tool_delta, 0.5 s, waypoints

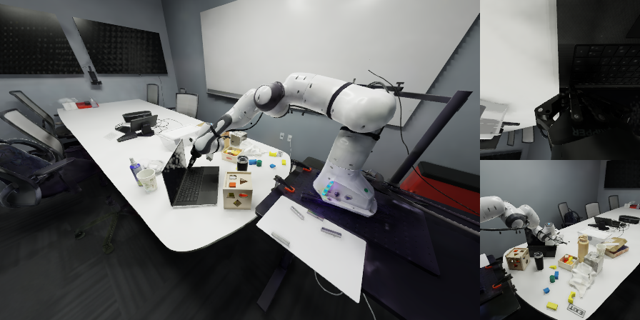R -333 572 796, -50 86 -3, 7 1 -100, 0. Camera 610, 1 54 84, 100 -3 0

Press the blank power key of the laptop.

R499506505498502499500
